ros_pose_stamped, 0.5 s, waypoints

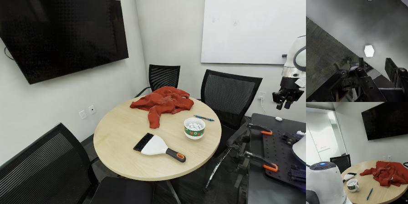R 75 -279 152, -5 7 -100, 80 60 0, 38. Camera 295 570 570, 54 -69 -47, -82 -56 -11
pose: {position: {x: 0.0748, y: -0.2791, z: 0.1523}, orientation: {x: -0.448, y: -0.893, z: -0.017, w: 0.039}}
gripper: {position: 0.0382}

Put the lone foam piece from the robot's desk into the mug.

pose: {position: {x: 0.0749, y: -0.2836, z: 0.1531}, orientation: {x: -0.447, y: -0.894, z: -0.015, w: 0.032}}
gripper: {position: 0.0380}
